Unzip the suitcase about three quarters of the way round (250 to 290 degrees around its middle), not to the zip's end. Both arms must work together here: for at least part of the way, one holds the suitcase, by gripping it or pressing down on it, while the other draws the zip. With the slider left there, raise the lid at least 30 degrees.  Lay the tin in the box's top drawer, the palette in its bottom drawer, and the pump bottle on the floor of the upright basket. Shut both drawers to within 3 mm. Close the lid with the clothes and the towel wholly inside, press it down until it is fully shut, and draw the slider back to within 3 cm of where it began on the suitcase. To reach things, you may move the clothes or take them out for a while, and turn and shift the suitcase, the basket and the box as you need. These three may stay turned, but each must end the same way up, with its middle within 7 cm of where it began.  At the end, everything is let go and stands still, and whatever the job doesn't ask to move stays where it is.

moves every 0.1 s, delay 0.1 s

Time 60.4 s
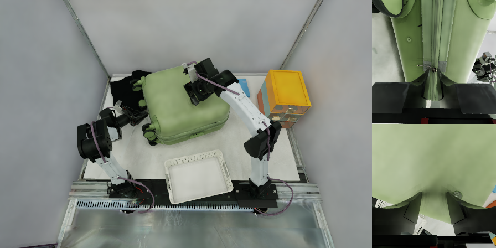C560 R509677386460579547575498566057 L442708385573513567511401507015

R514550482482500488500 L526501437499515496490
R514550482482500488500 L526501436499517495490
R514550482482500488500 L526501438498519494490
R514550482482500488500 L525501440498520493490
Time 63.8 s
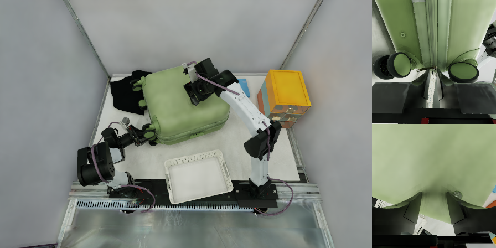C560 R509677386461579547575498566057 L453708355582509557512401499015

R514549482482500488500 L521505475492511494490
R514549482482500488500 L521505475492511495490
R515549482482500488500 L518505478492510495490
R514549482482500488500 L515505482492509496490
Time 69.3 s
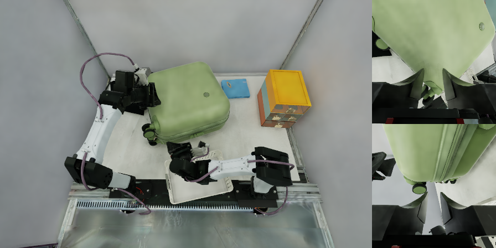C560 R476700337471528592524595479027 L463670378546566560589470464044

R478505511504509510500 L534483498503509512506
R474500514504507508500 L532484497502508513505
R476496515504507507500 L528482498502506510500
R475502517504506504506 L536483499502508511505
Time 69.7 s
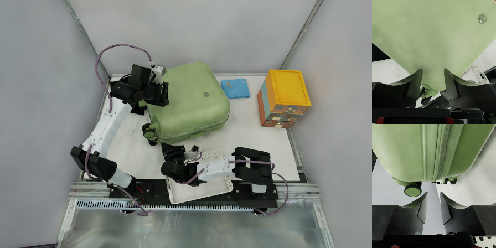C560 R466706339474525593517596479027 L475668377540573556587487453051

R477504519504506503506 L536486499501508512505
R479502519504506503505 L534485502502507511500
R489500517503505501500 L536490504501506509500
R500494515503505501500 L529495504500504507500
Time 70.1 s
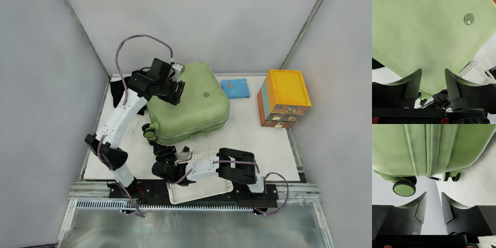C560 R458711341475524594516597479033 L486667378535578553583500445055

R505490513503505501500 L523494505501502503500
R505490512503505501500 L517501503
R505491511503505501500 L510504500
R505491511503504501500 L508501501501499496500
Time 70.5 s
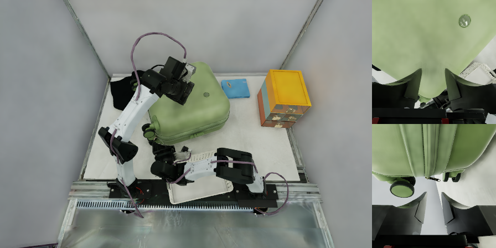C560 R458710342475524594515597480033 L490669380530581551582506443055

R505493510503504500500 L509498500503499494500
R504495507502503500500 L510490501505499492500
R503498503 L510491500505500491500
R500499500 L510486500506500490500
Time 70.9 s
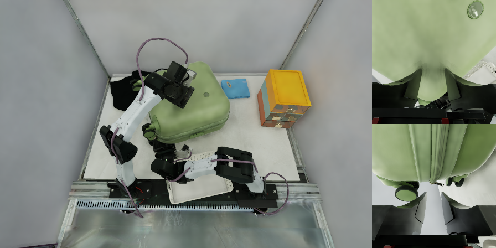C560 R459708344479521595514597482033 L489676379526584548582507443055

L510484500507500490500
L510487500506500490500
L509489499505500491500
L509489499504500492500
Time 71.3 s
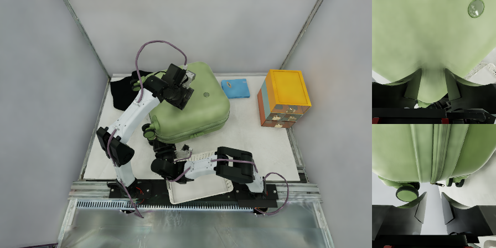C560 R459708345479521596514597482033 L489677379528582550582507443055

L510489499503500493500
L509489499502500493500
L510489499502500493500
L510489499502500493500
L509489499502500493500
L509490499501500494500
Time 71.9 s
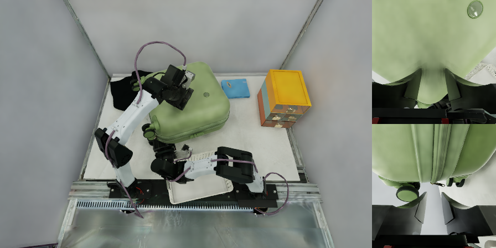C560 R459708345479521596514597482033 L489677379529581552582507443055

L508490499501500494500
L507490499501499495500
L506490500501500495500
L504491500502500496500
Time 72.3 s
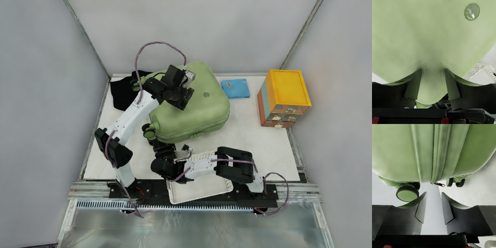C560 R459708345479521596514597482033 L490676379530580552583505444055

L502491501502500497500
L501492501
L500496501
hold
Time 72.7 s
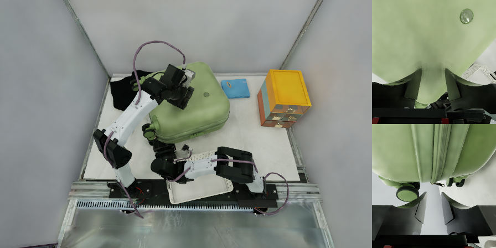C560 R459708345479521596514597482033 L491674378533578553583503444055

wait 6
R500501506 L499506500
R500501512 L499511500499500502500
R500501518 L495521495495500504500
R500501521 L492529490491500507500
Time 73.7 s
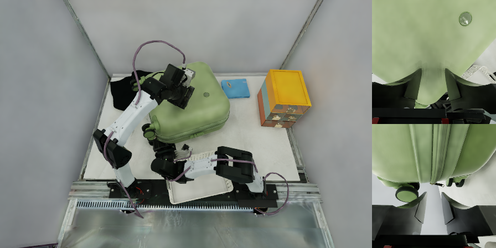C560 R459708346479522595514597481033 L491675379533578553583503444055

R499500518 L491530489490500508500
R497498510 L490529487489500508500
R497497505 L489532486488500509500
R497496503 L488534485487500510500
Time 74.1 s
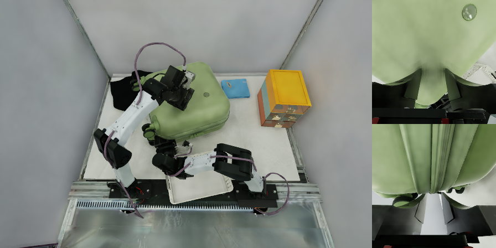C560 R460709350480522595514597481033 L490677378532580551583503444055

R498496504 L488536485487500510500
R499497504 L487538483486500511500
R499496504 L486540482485500511500
R499497505 L485543481484500512500
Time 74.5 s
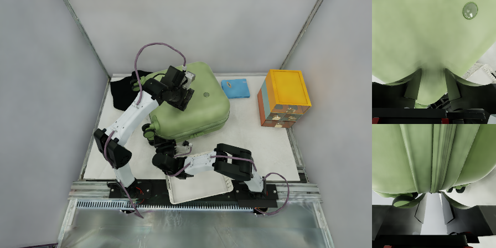C560 R459709350479522595514597481033 L490677378531580551583503444055

R499497505 L484545479483500513500
R499497504 L484546479482500513500
R499498502 L484546479482500513500
L484546479482500513500
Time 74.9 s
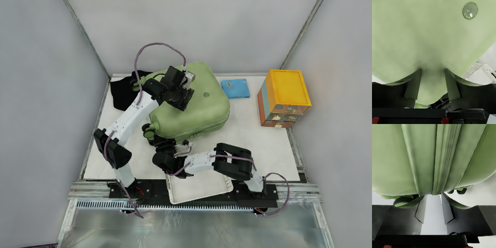C560 R459709351479521595514597481033 L490677378531580551583503444055

L484546479482500513500
L484545479482500513500
L484546479482500513500
L484546479482500513500
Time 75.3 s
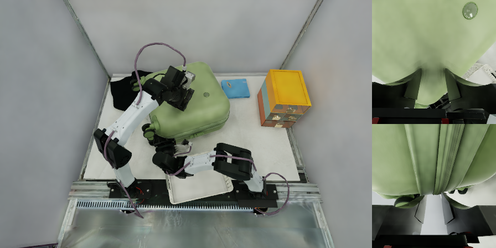C560 R459708351479521595514597482033 L490677378531580551583503444055

L484546479482500513500
L484546479482500513500
R501501500500500500467 L484546479482500513500
R501501500500500500467 L484546479482500513500
R501501500500500500479 L484546479482500513500
R501502500500500499486 L484546479482500513500
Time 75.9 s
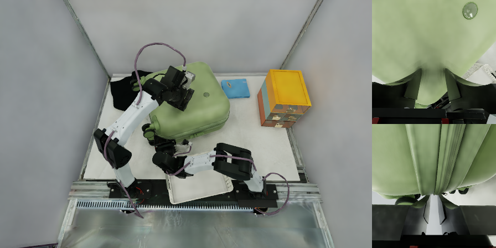C560 R459708351479521596513597482014 L490677378531580551583503444055

R501502500500500499486 L484546479482500513500
R501502500500500499486 L484546479482500513500
R501502500 L484546479482500513500
R501502500 L484546479482500513500
R501502500 L484546479482500513500
R501502500 L484546479482500513500
L484546479482500513500
R501502500 L484546479482500513500
R501502500 L484545479482500513500
R501502500 L484546479482500513500
R501502500 L484546479482500513500
L484546479482500513500
L484545479482500513500
L484546479482500513500
L484546479482500513500
L484545479482500513500
L484545479482500513500
L484546479482500513500
L484546479482500513500
L484546479482500513500
L484546479482500513500
L484545479482500513500
L484546479482500513500
R514505493500499498490 L484546479482500513500
R527509487500498497490 L484546479482500513500
R533511484499498496490 L484545479482500513500
R543510488499500496490 L484545479482500513500
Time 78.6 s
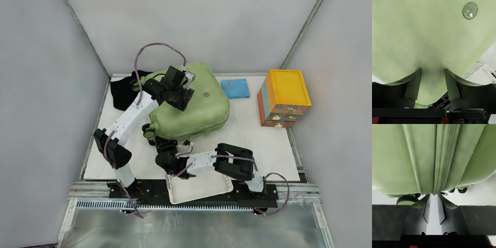C560 R461708349475520595511598483015 L490677378531580551583503444055

R549509495498502496490 L484545479482500513500
R546509499499503496490 L484545479482500513500
R551509507498504496490 L484545479482500513500
R553509514498504497490 L484545479482500513500
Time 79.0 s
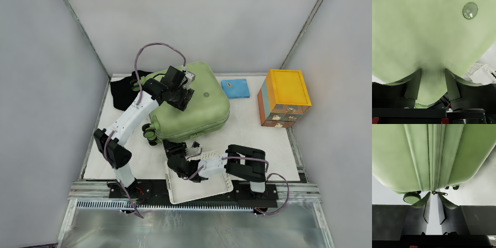C560 R470708345470521593511598482015 L490677378531580551583503444055

R549509516497504496490 L484545479482500513500
R552508520498506495490 L484545479482500513500
R555509523498507494490 L484545479482500513500
R549509521499508494490 L484545479482500513500
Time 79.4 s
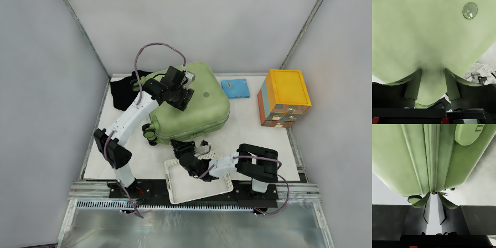C560 R480708346465522591510597480015 L490677378531580551583503444055

R552510522498508493490 L484545479482500513500
R554510523498508493490 L484545479482500513500
R548510521498508493490 L484545479482500513500
R552510522498508493490 L484545479482500513500
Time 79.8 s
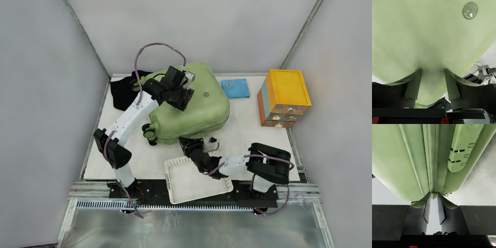C560 R490708349463524590510597478015 L490677378531580551583503444055

R554510523498508493490 L484545479482500513500
R549510521499509493490 L484545479482500513500
R554510522498509493490 L484545479482500513500
R556510523498509494490 L484545479482500513500
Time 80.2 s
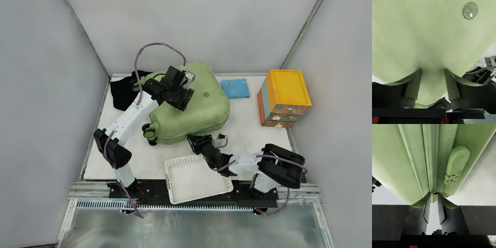C560 R500708352461526588511597477014 L490677378531580551583503444055

R550510521498510494490 L484545479482500513500
R554511522498509494490 L484545479482500513500
R555510523498509494490 L484545479482500513500
R550510520498509494490 L484545479482500513500
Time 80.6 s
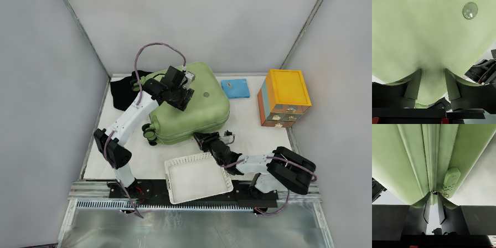C560 R510708356458526587512596476014 L490677378531580551583503444055

R553510521499509495490 L484545479482500513500
R555509522499508496490 L484545479482500513500
R548509520499509496490 L484545479482500513500
R551509520499508496490 L484545479482500513500
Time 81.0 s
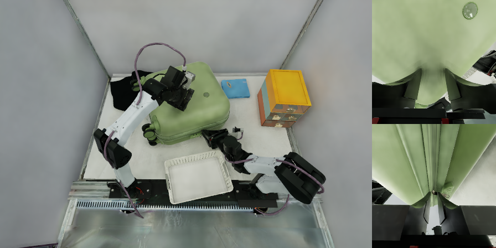C560 R519708359457526586512597477014 L490677378531580551583503444055

R552508521499507497490 L484545479482500513500
R546508519499508497490 L484545479482500513500
R547507519499507497490 L484545479482500513500
R548506519499506498490 L484545479482500513500
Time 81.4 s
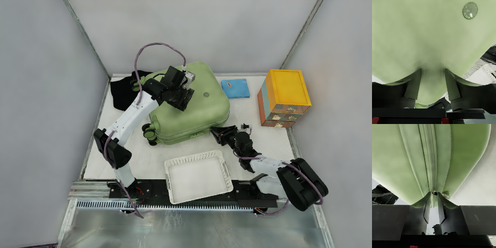C560 R529708362454525585511597477014 L490677378531580551583503444055

R551505520501506498490 L484545479482500513500
R549504519502507499490 L484545479482500513500
R541503518503507500490 L484545479482500513500
R538501518505508500490 L484545479482500513500
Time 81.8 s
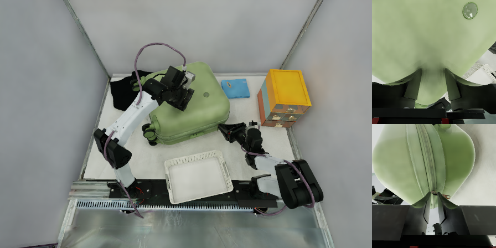C560 R540708366453523585510597479014 L490677378531580551583503444055

R537500520505508501490 L484545479482500513500
R537499522506509501490 L484545479482500513500
R536498525505510500490 L484544479483500513500
R534497527504511500490 L484544479483500513500
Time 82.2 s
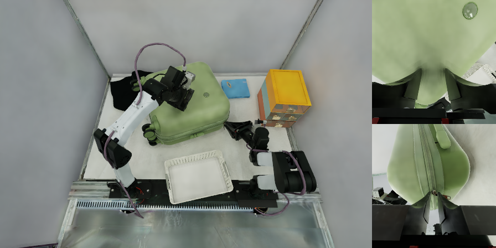C560 R549709371453517587506599484015 L490677378531580551583503444055

R531497529503511499490 L484544479483500513500
R529497532502512499490 L484544479483500513500
R528497536502513499490 L484544479482500513500
R525496538502514499490 L484544479482500513500
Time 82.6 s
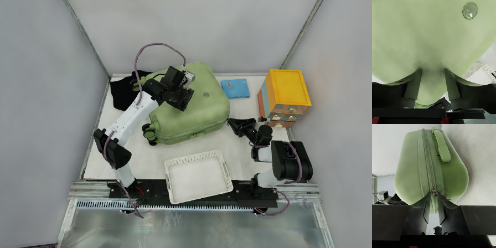C560 R553709375455515588505599486015 L490677378532580551583503444055

R521496540501513499490 L484544479482500513500
R517496540501513499490 L485544480483500513500
R511497540500512499490 L485543480483500513500
R505497539500512500490 L485544480483500513500
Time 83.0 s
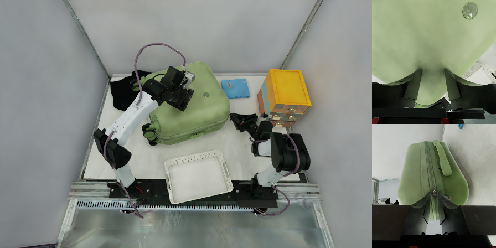C560 R557709383459514590505599487015 L490677378532580551583503444055

R501497540500510500490 L485544480483500513500
R496498537499508500490 L485544480483500513500
R495498530499506500490 L484544480483500513500
R494498526498503500490 L484544479482500513500
